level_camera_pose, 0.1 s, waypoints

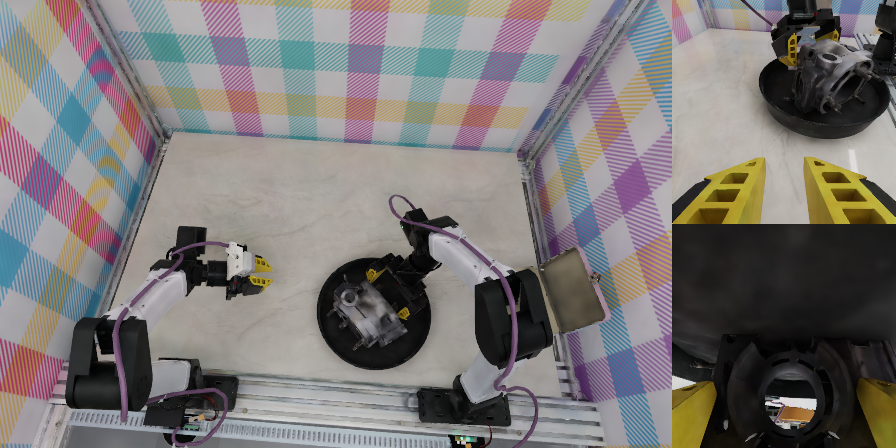R 133 924 311, -46 85 -28, 62 8 -78, 92. L -145 868 341, 93 35 11, 12 -1 -99, 23. Camera 1000, 1 88 48, 100 -1 0
R533731328454585472562508422092 L464717335593535511512499401023

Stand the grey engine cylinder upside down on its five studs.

R533733327454585474562509422093 L464717335593536510511499401024
